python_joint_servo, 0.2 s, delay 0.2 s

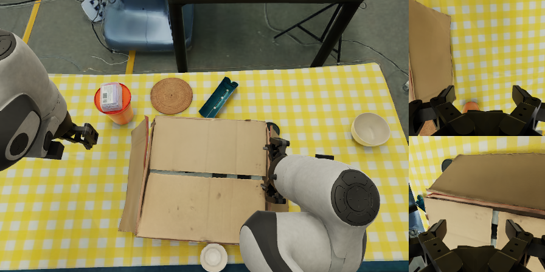R joints 9 -23 2 -164 13 164 48, 435 -172 222, 39 12 -91, -92 8 -39, 85. L joints -47 -17 45 -131 23 116 125, 477 291 296, 0 15 -99, 7 99 15, 85. Camera 249 -17 878, 38 -1 -92, -1 -100 0
right.servo_j([0.155, -0.406, 0.037, -2.857, 0.219, 2.870, 0.832])
right.gripper.move(0.085)
left.servo_j([-0.818, -0.301, 0.789, -2.285, 0.403, 2.029, 2.179])
left.gripper.move(0.085)

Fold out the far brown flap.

right.servo_j([0.185, -0.310, 0.029, -2.811, 0.235, 2.920, 0.817])
left.servo_j([-0.825, -0.306, 0.838, -2.251, 0.330, 2.021, 2.260])
